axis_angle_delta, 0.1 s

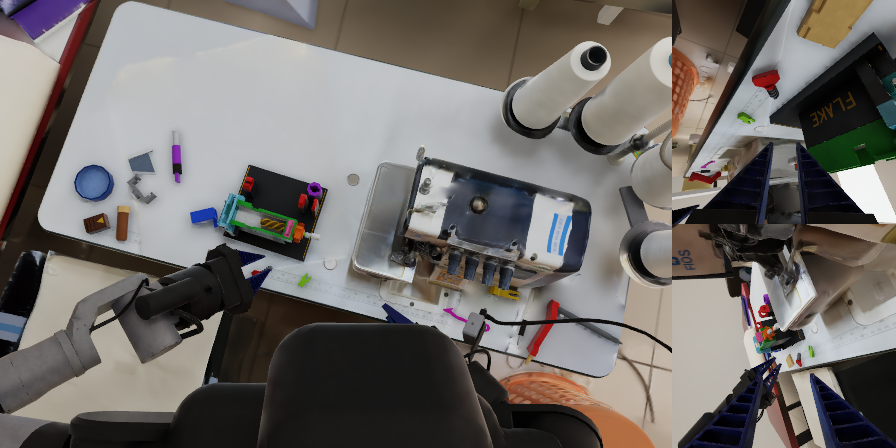R 175 -95 137, 72 57 -41, -36 -20 -91, 49. L 266 137 78, 35 -49 -80, 91 36 18, 26. Camera 145 -1 1159, 18 0 -98, 0 -100 0

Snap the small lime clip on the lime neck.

right position: 0.0 0.0 0.0; gripper: 5.0
left position: -1.8 -1.5 -1.6; rotation: -0.44 0.19 0.88 9.6; gripper: 2.5
